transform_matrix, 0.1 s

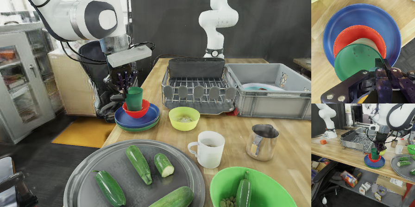R 579 202 131, 8 0 -100, -100 6 -8, 5. Camera 291 -353 408, 54 70 -46, 77 -63 -5
matrix: -0.058 -0.995 0.081 0.579 -0.998 0.059 0.002 0.202 -0.007 -0.081 -0.997 0.131; gripper: 0.005

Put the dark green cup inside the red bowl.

matrix: -0.073 -0.990 0.116 0.586 -0.997 0.073 -0.007 0.203 -0.001 -0.117 -0.993 0.102; gripper: 0.000
